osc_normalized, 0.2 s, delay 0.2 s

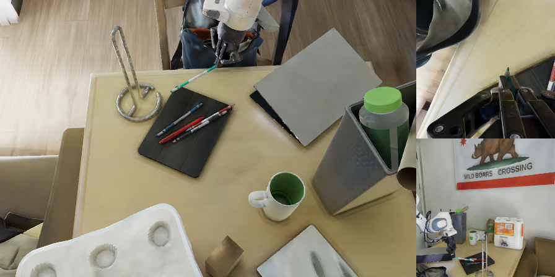R 592 49 113, 7 -22 -97, 78 62 -9, 6. Camera 1281 112 974, -45 -6 -89, -14 99 0

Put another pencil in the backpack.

[-0.096, 0.021, 0.046, 0.015, 0.039, -0.066, 1.00]
